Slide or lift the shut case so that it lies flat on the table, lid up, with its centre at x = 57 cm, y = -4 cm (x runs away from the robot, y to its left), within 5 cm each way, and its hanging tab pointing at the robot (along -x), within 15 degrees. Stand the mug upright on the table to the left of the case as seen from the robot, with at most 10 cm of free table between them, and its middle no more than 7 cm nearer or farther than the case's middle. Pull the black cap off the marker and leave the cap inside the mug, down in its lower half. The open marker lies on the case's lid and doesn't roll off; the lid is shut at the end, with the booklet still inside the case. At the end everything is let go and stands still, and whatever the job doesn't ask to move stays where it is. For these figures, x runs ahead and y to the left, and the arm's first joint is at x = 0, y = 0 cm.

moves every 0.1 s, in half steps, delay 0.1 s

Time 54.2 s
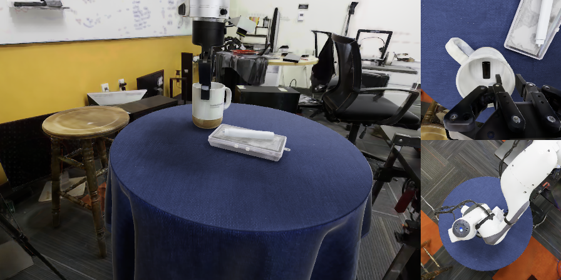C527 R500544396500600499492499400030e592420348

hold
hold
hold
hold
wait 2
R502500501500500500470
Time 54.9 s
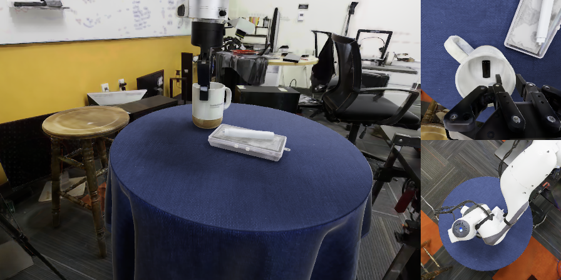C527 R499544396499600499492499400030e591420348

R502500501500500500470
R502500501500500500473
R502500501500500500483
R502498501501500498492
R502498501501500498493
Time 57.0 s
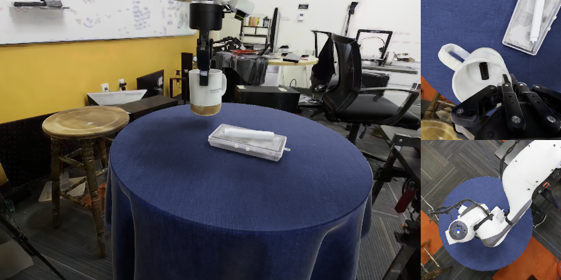C527 R498533396501600499493499400006e594417346

R529460402
R535482391
R538488390
R534488395502504505493
R528484421501504507493
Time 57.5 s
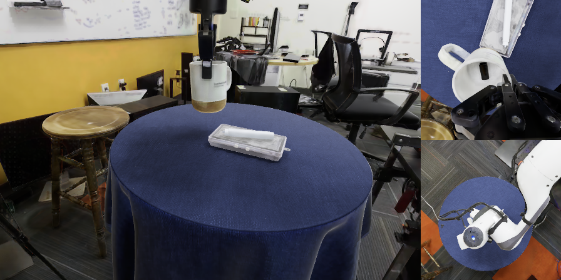C527 R501528377503600499493499400006e599409339

R528482421501504507493
R527482418501504507493
R527482407501502507493
R523484423501502507493
R522484418501502507493
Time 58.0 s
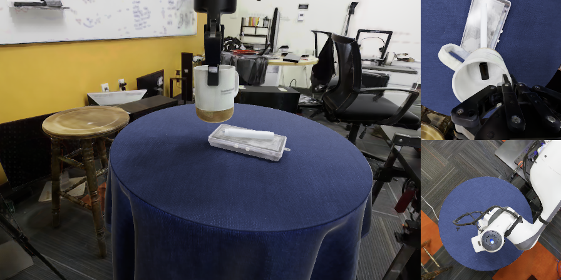C527 R504528364503600498493499400006e603406335

R523484417503504508493
R524484408503504508493
R523484423501504507493
R522484418501502507493
R523486417501504507493
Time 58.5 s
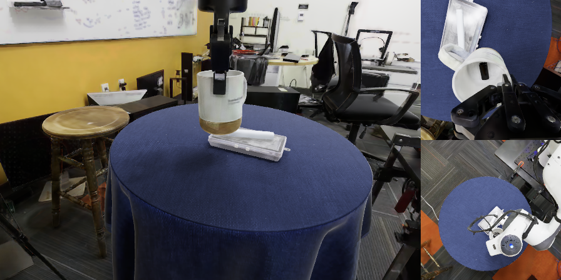C527 R506528349503600499493499400006e606403330

R523488412501504509493
R520508418501504509493
R518528428501502507493
R516524455501502507493
R509534478501502507493
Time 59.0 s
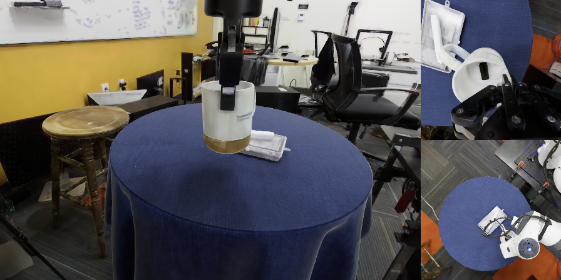C527 R509531335502600499493499400006e608402327

R501538492501504507493
R496542499501504507493
R494538498500504506493
R496532494500504506493
R499524493500504506493
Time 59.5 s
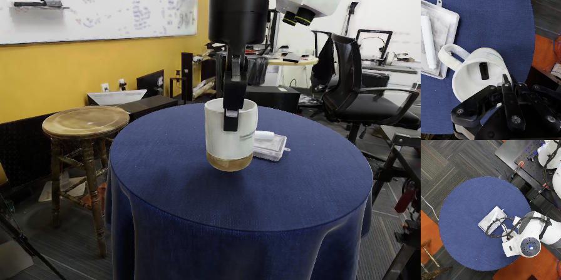C527 R510538333502600500494500400006e605404326

R499518491500504506493
R499510491499504508493
R504508491499504508493
R506508491497504507494
R508510490498504506493
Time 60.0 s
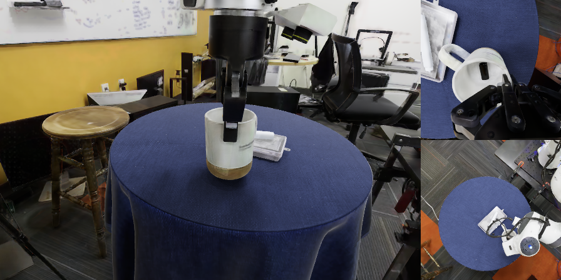C527 R511542334502600500494500400006e603405326

R506508490498504506493
R504504491498504506493
R499500491497504507493
R499496491497504507493
R497496490497504507493
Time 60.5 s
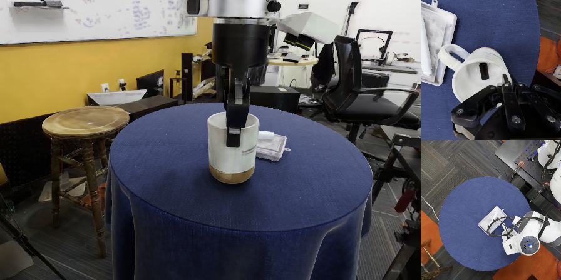C527 R512544333503600500494501400006e602406326

R499494491497504507493
R500494494498504506493
R504494495
R505494498
R505494498
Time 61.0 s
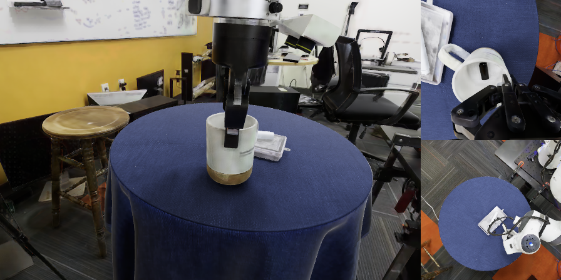C527 R511544333500600500492500400006e603405326

R503494497
R501494498
R500496500
hold
hold
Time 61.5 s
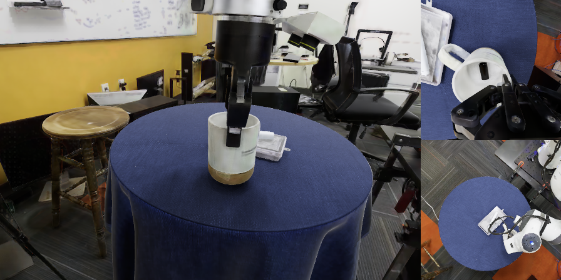C527 R511544332499600499492499400006e604405327

hold
hold
R499500502500500500540
R499500502500500500540
R499500502500500500540
R502504501501500498540
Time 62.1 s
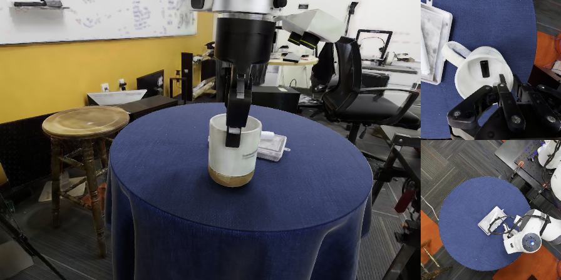C527 R511543332499600499492499400022e604405327

R504508501501500498540
R504510501501500498540
R504510501501500498540
R502508501501500498532
R500506500501500498522
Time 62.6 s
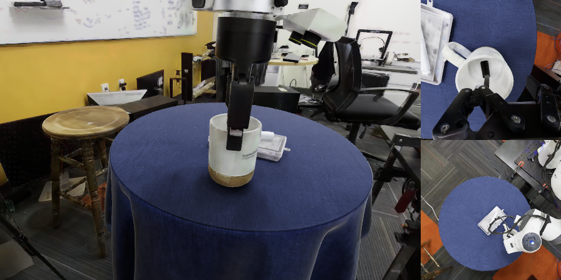C527 R512543332499600499492499400070e604404327

R497506501501500498513
R497504501
R496504500
R496502499
R494500498
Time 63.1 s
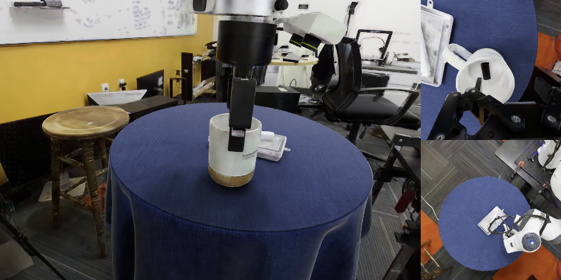C527 R512544333499600499492499400087e604405327

R494498498
R496498499
hold
hold
R500458500
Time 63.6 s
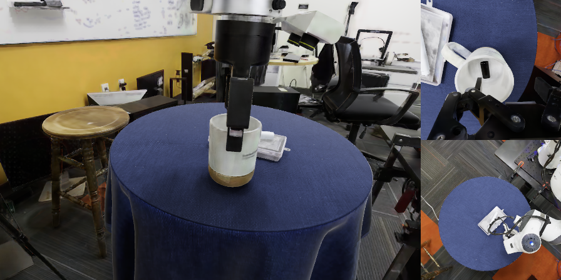C527 R511543332500600499492499400087e604404327

R502414501
R502372501
R506344502
R512334503
R516338504
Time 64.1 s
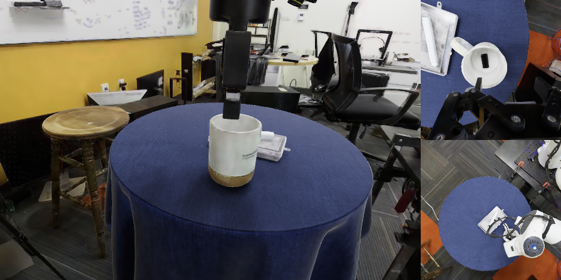C527 R509528332500600499491499400087e610401327

R516388502
R516436504
R514478503
R511500504
R511504504
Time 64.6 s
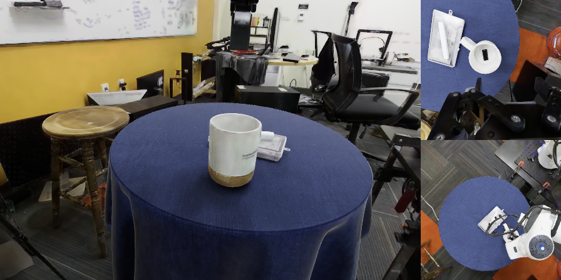C527 R510511332500600498491498400087e620395328

R509504504
R507502503
R506500502
R504498501
R502496501
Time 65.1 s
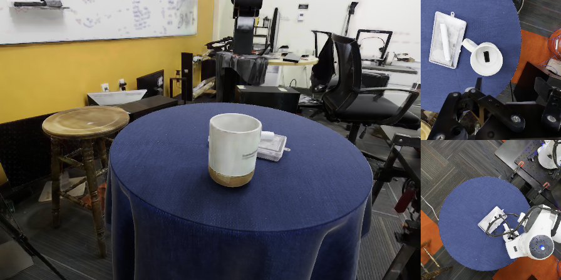C527 R511512332501600500492500400087e620395328

R500496500
R500496500
R500496500
hold
hold
hold
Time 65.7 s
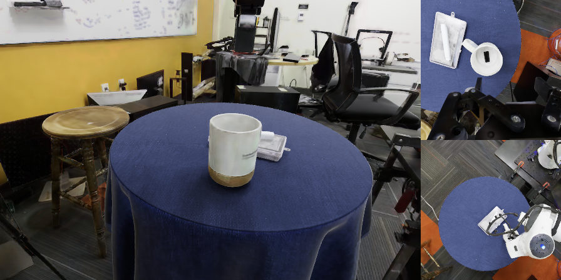C527 R512511332500600500492500400087e620395328

hold
hold
hold
hold
hold
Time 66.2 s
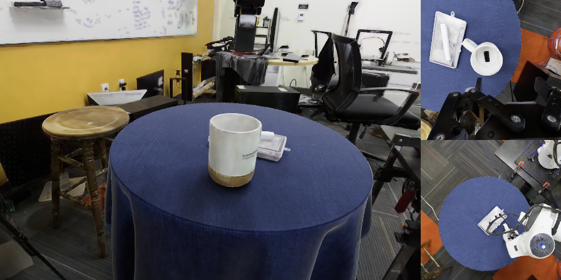C527 R512511332500600500492500400087e620395328

hold
hold
hold
hold
hold
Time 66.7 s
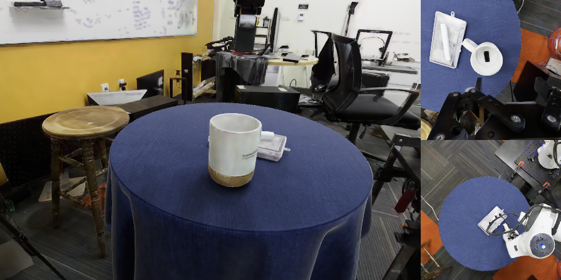C527 R512511332500600500492500400087e620395328

hold
hold
hold
